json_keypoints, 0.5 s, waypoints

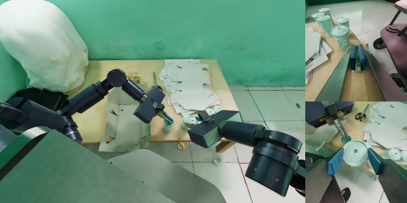R 460 17 172, 33 54 -77, 86 -52 0, 46. L 470 115 86, 2 -84 -55, -100 -2 0, 7. Base. Head 28 55. Camera 145 37 700, 51 26 -82, 46 -89 0
{"right": {"points": [420.4, -48.6, 265.2, 431.2, 33.8, 172.4, 488.1, -0.7, 172.3]}, "left": {"points": [468.0, 215.6, 151.4, 456.9, 115.0, 85.6, 483.6, 115.6, 85.6]}, "base": [0.0, 0.0, 0.000], "head": [0.488, 0.959]}

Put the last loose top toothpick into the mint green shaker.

{"right": {"points": [420.8, -48.4, 265.9, 450.7, 22.8, 173.4, 470.4, 10.9, 173.4]}, "left": {"points": [467.6, 215.5, 162.7, 437.3, 112.4, 99.4, 505.0, 114.6, 99.8]}, "base": [-0.4, 0.0, 0.000], "head": [0.481, 0.956]}
